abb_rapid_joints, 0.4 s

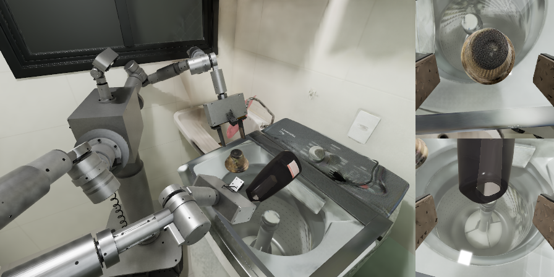R joints 26 -26 -27 -131 105 31 -9, 414 -409 152, 67 42 -62, 56 -83 4, 78. L joints -30 90 -19 -65 -100 74 -16, 435 -171 201, 22 -34 -91, -95 -30 -12, 78. Camera 248 -797 645, 11 82 -56, 99 -14 0
T_ROB_R: MoveAbsJ [26.3,-25.9,-26.7,-130.7,105.4,31.3,-8.5], vmax, fine, tool0;
T_ROB_R: g_MoveTo 78.0;
T_ROB_L: MoveAbsJ [-30.1,89.6,-19.4,-64.7,-100.5,73.8,-15.5], vmax, fine, tool0;
T_ROB_L: g_MoveTo 78.0;

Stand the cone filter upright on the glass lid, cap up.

T_ROB_L: MoveAbsJ [-30.9,89.8,-19.8,-63.4,-101.7,75.1,-15.3], vmax, fine, tool0;
T_ROB_L: g_MoveTo 77.9;
